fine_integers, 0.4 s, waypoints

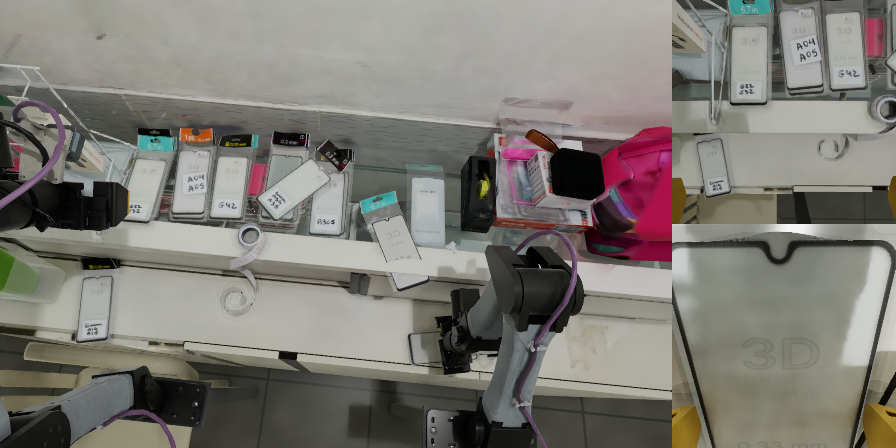R 176 -294 -185, 1 1 -100, -98 -19 -1, 74. L 277 359 308, 49 2 -87, 1 -100 -1, 93. Camera 54 -26 879, 36 2 -93, 10 -99 1
17557,-29420,-18513,-24108,19970,1,7389,27657,35882,30792,-30283,-170,-7860,9300

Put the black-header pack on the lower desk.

17414,-29431,-18504,-24123,19983,35,6952,27657,35879,30805,-30282,-170,-7867,9300
